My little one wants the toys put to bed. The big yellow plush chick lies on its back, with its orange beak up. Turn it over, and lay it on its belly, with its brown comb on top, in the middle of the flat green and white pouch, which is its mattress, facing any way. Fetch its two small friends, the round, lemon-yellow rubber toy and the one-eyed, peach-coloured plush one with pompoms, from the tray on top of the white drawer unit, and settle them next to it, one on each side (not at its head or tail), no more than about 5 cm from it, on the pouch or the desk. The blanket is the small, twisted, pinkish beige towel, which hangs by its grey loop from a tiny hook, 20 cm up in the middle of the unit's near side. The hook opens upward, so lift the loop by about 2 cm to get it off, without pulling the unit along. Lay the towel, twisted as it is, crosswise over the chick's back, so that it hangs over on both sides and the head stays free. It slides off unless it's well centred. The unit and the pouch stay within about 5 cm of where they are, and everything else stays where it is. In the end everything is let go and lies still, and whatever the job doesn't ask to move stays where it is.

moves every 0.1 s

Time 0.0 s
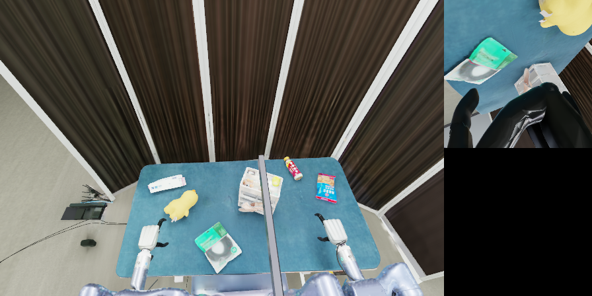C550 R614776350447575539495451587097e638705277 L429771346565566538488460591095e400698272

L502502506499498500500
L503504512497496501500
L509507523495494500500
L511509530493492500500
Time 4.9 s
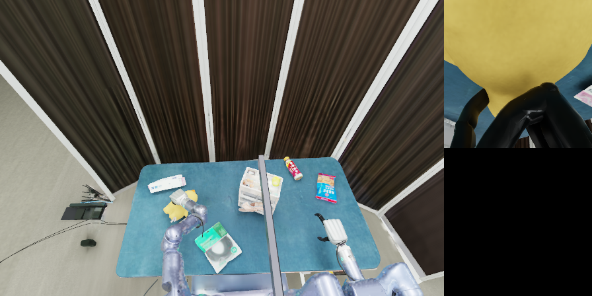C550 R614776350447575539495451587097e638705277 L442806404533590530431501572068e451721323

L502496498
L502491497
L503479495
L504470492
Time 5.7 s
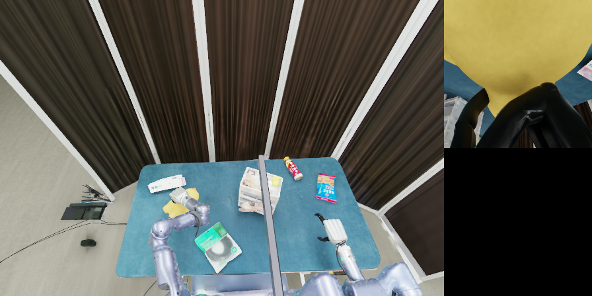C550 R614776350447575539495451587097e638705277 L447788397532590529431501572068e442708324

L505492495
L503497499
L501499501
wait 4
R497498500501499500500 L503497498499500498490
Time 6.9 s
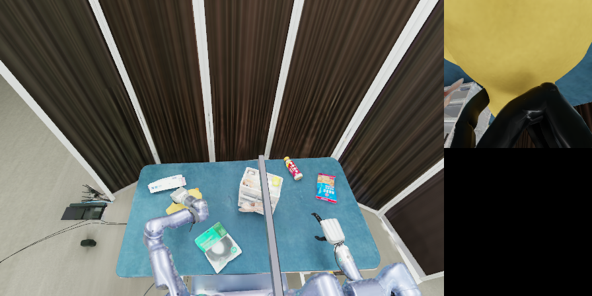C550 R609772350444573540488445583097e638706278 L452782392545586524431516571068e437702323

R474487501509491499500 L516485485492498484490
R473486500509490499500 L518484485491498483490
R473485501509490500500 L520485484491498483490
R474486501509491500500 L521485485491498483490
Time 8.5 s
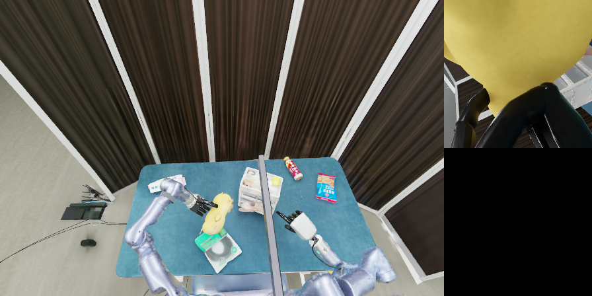C550 R565749350425554538453416527097e631716293 L491757369599515504485592537067e425700316

R474485501509490499500 L525487487490497483490
R474485500509490499500 L525487488490497483490
R473485500509490500500 L525486488491497483490
R473485501509491500500 L524486487491497483490
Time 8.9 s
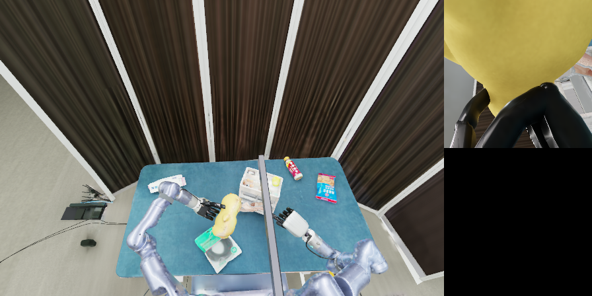C550 R556744350421551534450414512097e628716299 L501752365600494506504596526067e425706316

R474485501509491499500 L524486487491498483490
R484491500506494499500 L515492492494499489490
R486493500505495500500 L511494494495499492490
R483492500506494500500 L510493495495498492490
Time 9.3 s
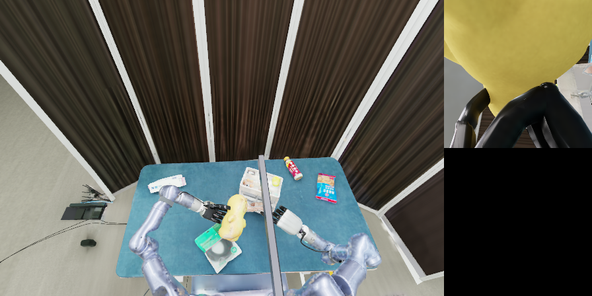C550 R547739350418548531449414497097e625716305 L509748360597477509522596517067e426712314

R483490501506494500500 L511493494495498491490
R486492500505495499500 L508495496497499494490
R489494500504496499500 L506497496498500496490
R491495500503496500500 L504497497499500497490
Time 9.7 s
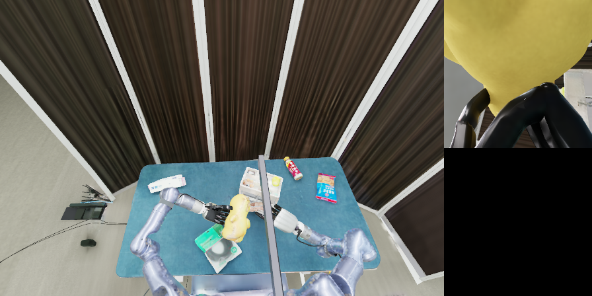C550 R542736350416546528449415488097e622715308 L511746359595470512528595513067e426715313

R493496501502497500500 L503498498
R493496500503498500500 L503497498499500498490
R496497500 L503498498
R495497500501498500500 L502499498
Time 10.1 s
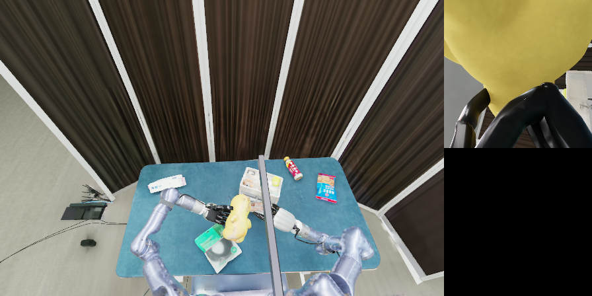C550 R540735350415546527449415484097e621715310 L512746359594469512530595513067e426716313

R494497500502498500500
R495497500
R497499500
hold
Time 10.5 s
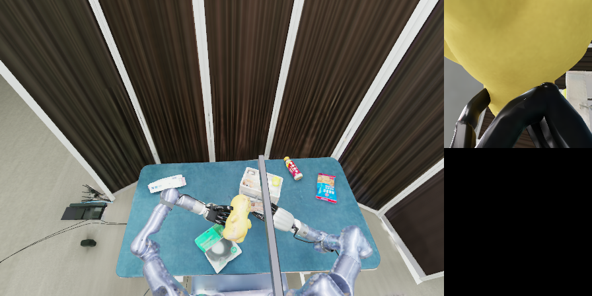C550 R538734350415545527450416482097e620715311 L512746359594468512530595513067e426716313

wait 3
R497502501
R494505503500499501500
R488509507
R483511509501500502500
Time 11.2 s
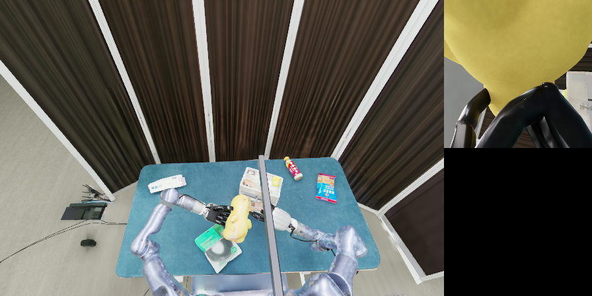C550 R535737352414544526450415481097e617719312 L512746358594468512530594512067e426716313

R481512508
R483510506500499502500
R486508506
R492503503
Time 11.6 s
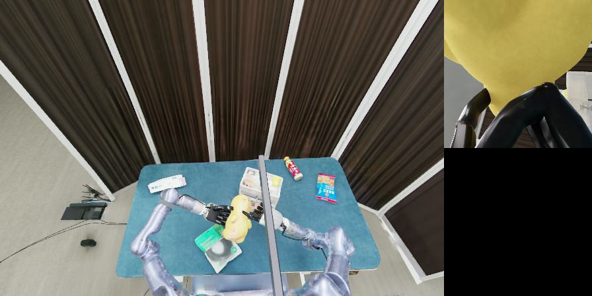C550 R528741354413543526452414481097e610725314 L512746358594468512530594512066e426716313

R493502502
R493503503
R493504503
R494503503
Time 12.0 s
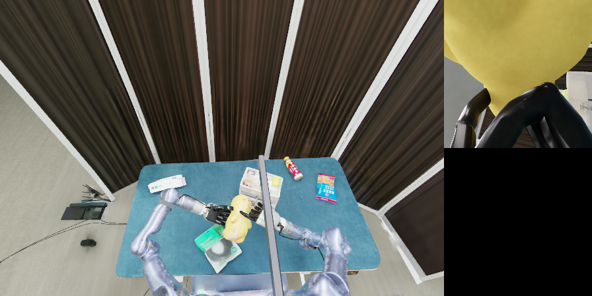C550 R526742355413543526452414481097e608726315 L512746358594468512530594512066e426716313

R494503503
R494503503
R494503502
R496502501
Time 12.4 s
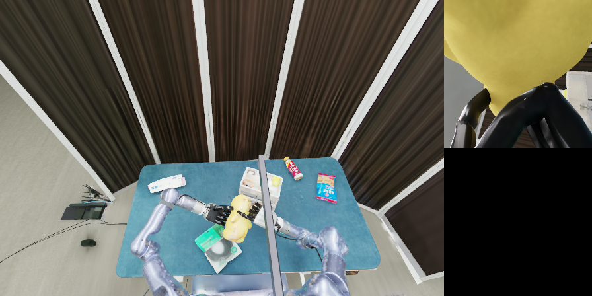C550 R523743356413543525452414481097e606728315 L512746358594468512530594512066e426716313

R499500501500500500460
R500500501500501500460
R500501501500501500460
R501501501500500500460
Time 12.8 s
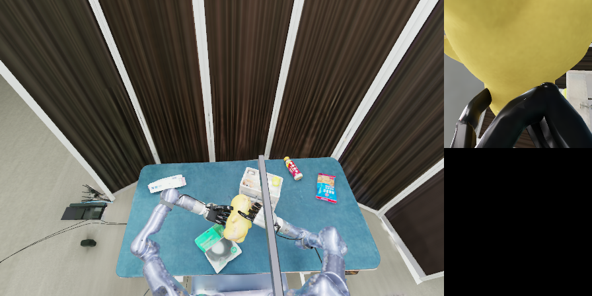C550 R523743356413542526453414480075e606728315 L512746359594468513530594513066e426716313

R501501501500500500460
R500501501500501499460
hold
hold
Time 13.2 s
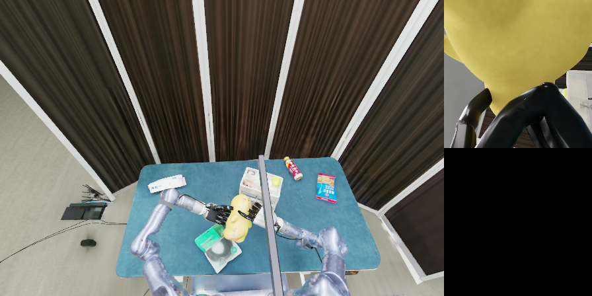C550 R523743356413542526453414480075e606728315 L512746359594468513530594513065e426716313

hold
hold
L500500500500500500536
L500500500500500500536
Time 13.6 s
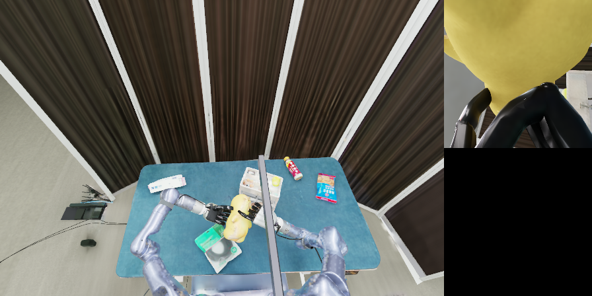C550 R523743356413542526452414481074e606728315 L512746359594468513530594513067e426716313

L500500500500500500523
R501498499 L500500501500500500506
R501498499
R500498499
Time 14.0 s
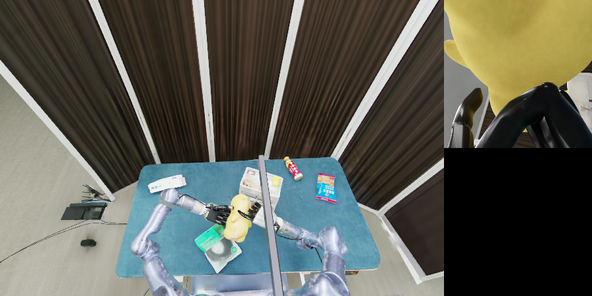C550 R523744356414543526451415481074e606728315 L512745358594468512531594512089e426716313

L499501502
L494502503
L489504505
L478506508
L469508511
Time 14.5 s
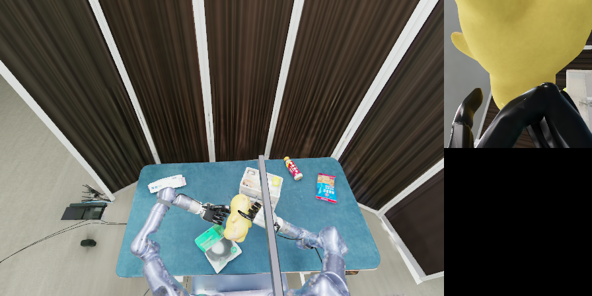C550 R523743356414543526452414481073e606728315 L507747360594467511531594513089e426716313

R500501500499501499490 L464509512497496500489
R500503500497502498490 L464508510495494499489
R500504501497502498490 L477505506497496499500
R498506501495505495490 L480504503494494499500
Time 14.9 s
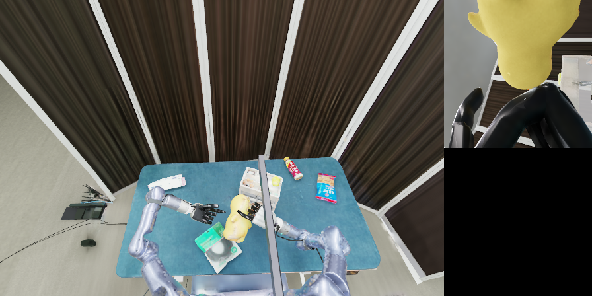C550 R522744356416546527449415485073e608726315 L495749362593467517532594510084e424716311

R497510502492508492490 L476505501491490498500
R496515501490509490490 L471507499488487497500
R494518501489511489490 L473505495487487497500
R490521500487511489490 L476504492488488497500
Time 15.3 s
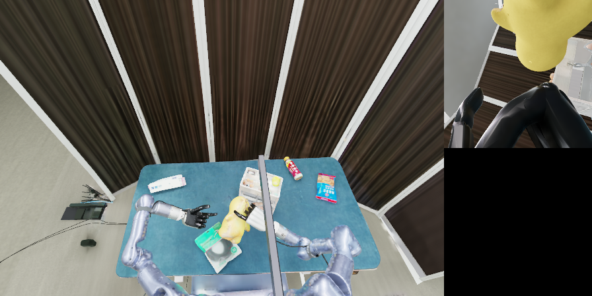C550 R520749357426559532438421501073e614721314 L486752362587467537535594500084e419718305

R489523500487510489490 L475505491488488497500
R487524499487510490490 L474505490488488496500
R486524498487511490490 L474504489488488496500
R483526496487510490490 L474504488488487497500
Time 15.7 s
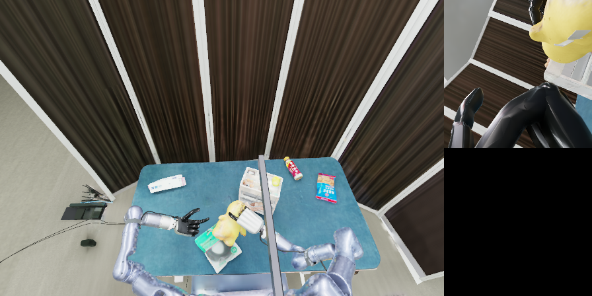C550 R515760357445577532427437527073e615723311 L474754357575473561542590489084e413721294

R482527494487510491490 L474505487488487497500
R481527493486510491490 L473505488488488497500
R479527492486510491490 L473505488488488497500
R478527491486510492490 L473504487488487497500
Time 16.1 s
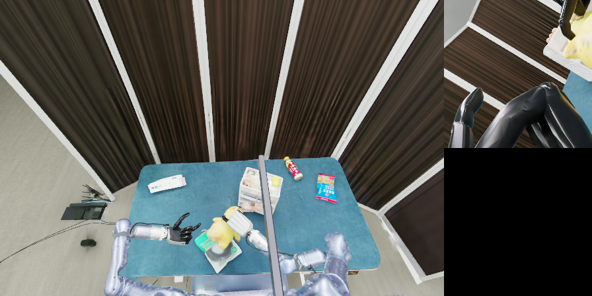C550 R509772356464590526424456548073e607732311 L463756352560482578550585481084e409723282

R477526489486510493490 L473505487488487497500
R479525488487510492490 L474505487488488496500
R480524487488510492490 L475504488488488497500
R487515491492506495490 L484502493493493498500
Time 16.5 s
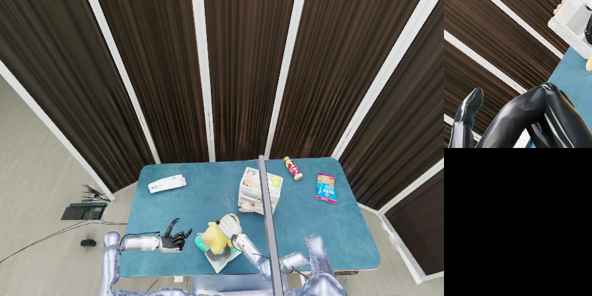C550 R502782352480597515428475565070e590741312 L453758348545494589557578477084e407723272

R489512491493504496460e471499510 L488501494495495499500
R492513493493506494460e466497512 L487503495494493498500
R490512490493505494460 L486503494494494499500
R492506493496503497460 L493501497497497499500
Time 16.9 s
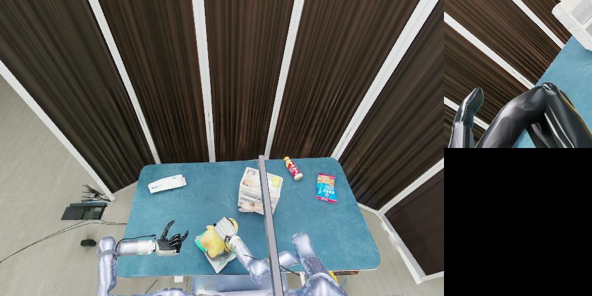C550 R499788350488599508433486573069e578741315 L449759346538500593561575475084e406722269

R494505494497502498490e481493508 L496500498499498500500
R496506494496503497490e478489511 L496501498498498500500
R496505495497502495490 L497500498
R496505495497502497490 L497500498499499500500
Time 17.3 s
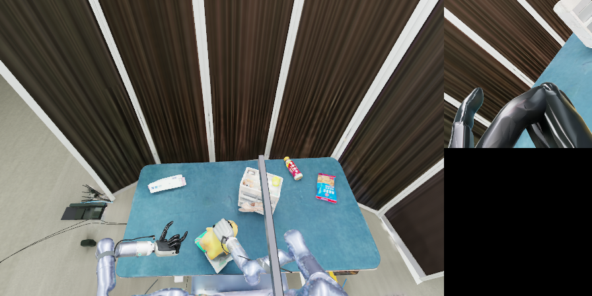C550 R499790348493600503436493576068e571738317 L448759345536501593562574475084e406722268

R495505494497502498490 L496501499
R497502496e485486511 L497501499499499500500
R496502496498501499490e484482514 L498500499
R499502498499501496490 L498500500
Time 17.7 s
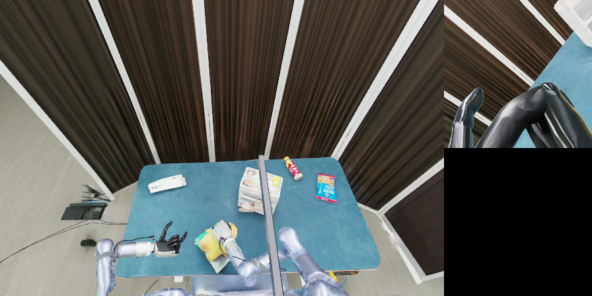C550 R498792347496600500438498579068e566735319 L447759345535502594563574475084e406722267

R498502497
R497501497e493492505
R498500498e495492505
hold
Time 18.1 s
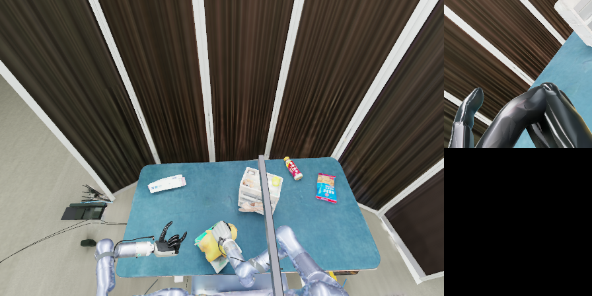C550 R498793346497600499439499579068e563733320 L447759345535502594562574475084e406722267

hold
hold
hold
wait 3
R499502499499501500490
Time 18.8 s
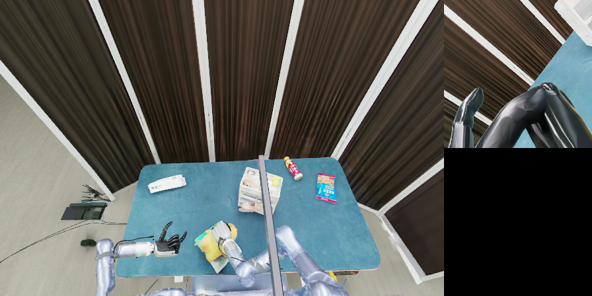C550 R498793346497600499439499579068e563733320 L447759345535502594562574475084e406722267

R498504498499503500490
R498508498499504500490e486494501
R498509498499504501490e484491502
R500506500500503499490
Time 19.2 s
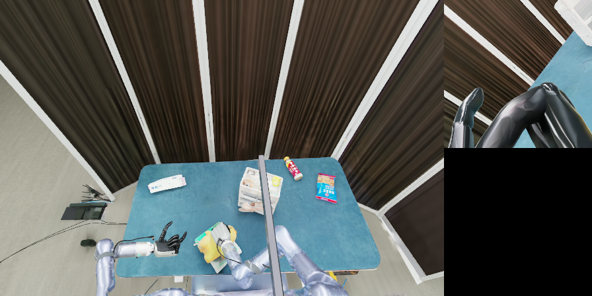C550 R496796345496600498443499582068e559732320 L447759345535502594562574475084e406722267

R500506500
R500507499500502500490
R500507499e488490503
R499504499e486485506
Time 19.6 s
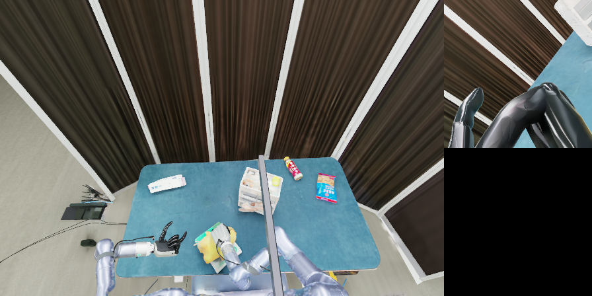C550 R496798344495600497445500584067e556731319 L447759345535502594562574475084e406722267

R501502502
R501502502
R501502501500501500534
R501501500500501500534e495494502
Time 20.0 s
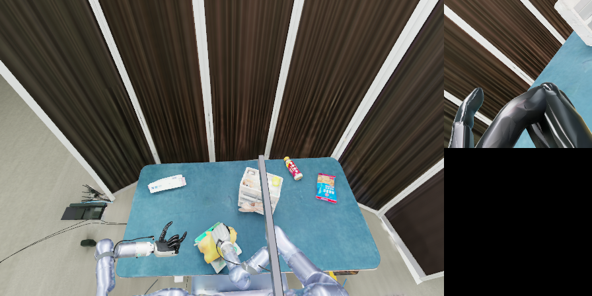C550 R496799345496600498445499584078e554729320 L447759345535502594562574475084e406722267

R500501499500500500523e495494502
R501500501500500499505
hold
hold
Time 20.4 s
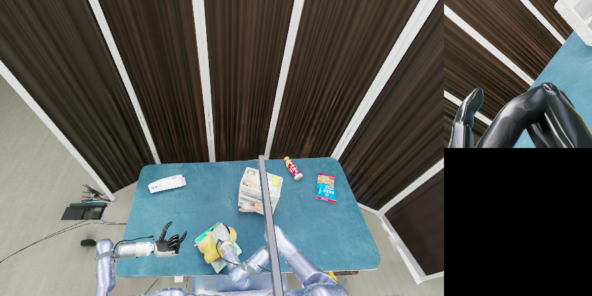C550 R496799345496600498445500584089e553728320 L447759345535502594562574475084e406722267

hold
hold
hold
hold
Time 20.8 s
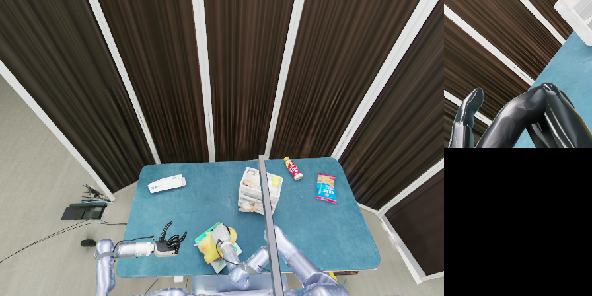C550 R496799345496600498445500584089e553727320 L447759345535502594562574475084e406722267

hold
R500495500
R500489500
R501476501500500501488
R502467502500501501488e496473512
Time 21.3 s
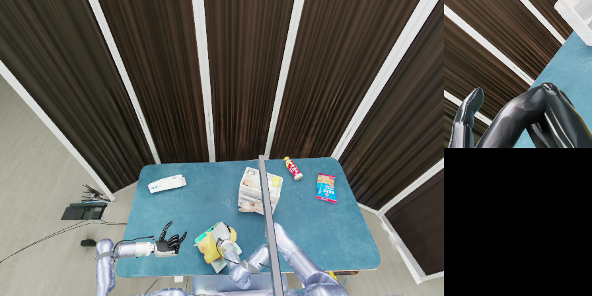C550 R497792345496600497446500584086e554724323 L447759345535502594562574475084e406722267

R508460508501503502470e500467515
R514456512501503502475
R523458519501505503494
R530462523501507503500
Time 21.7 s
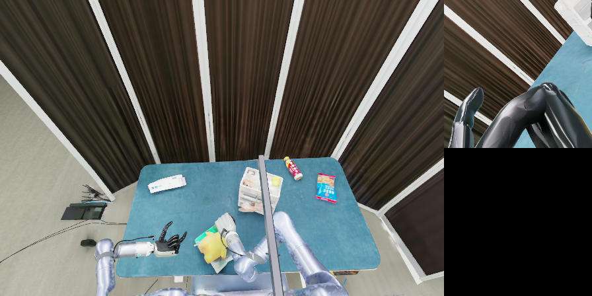C550 R504776350492600499450497587055e559712329 L447759345535502594562574475084e406722267

R536466526500507503500
R538468527500506504500
R534475525500505503500
R529481520500504502500
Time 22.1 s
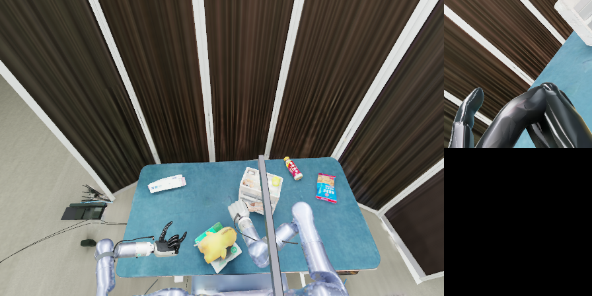C550 R518764361488599500457495590055e574703333 L447759345535502594562574475084e406722267

R526484517500503502500
R516490511
R517490512500502501500
R521488515500502502500
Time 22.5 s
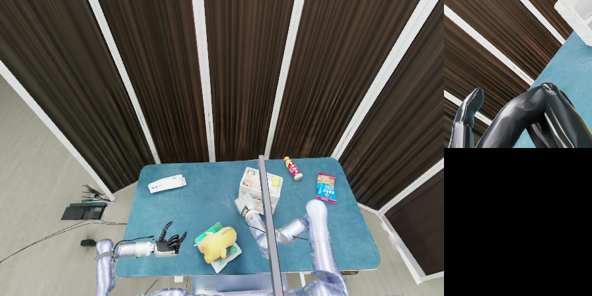C550 R526759367486599500460494592055e585698333 L447759345535502594562574475084e406722267

R528485520500504502500
R517491511
R517492511500502502500
R522490515500502502500
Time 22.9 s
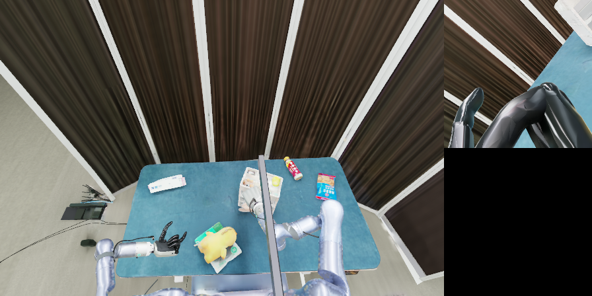C550 R534755373484599500463494593055e595694330 L447759345535502594562574475084e406722267

R529487521501504502500
R517492513500502502500
R518493513500502501500
R522492517500503502500
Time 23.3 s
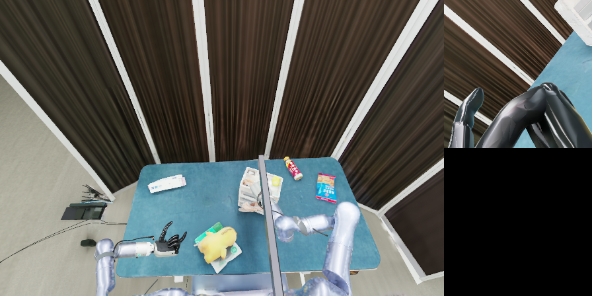C550 R543751380482598501467493594055e605690326 L447759345535502594562574475084e406722267

R529489522501504502500
R517494512
R517495513500503502500
R522494518500503502500e513489488
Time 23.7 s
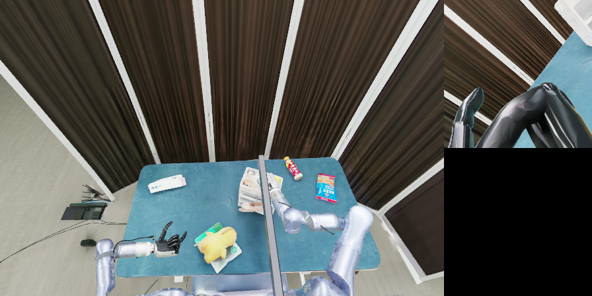C550 R551748387480598502471492595055e612687321 L447759345535502594562574475084e406722267

R530492523500504502500e515487486
R517496513
R516498514500503502500
R520499521500503503500
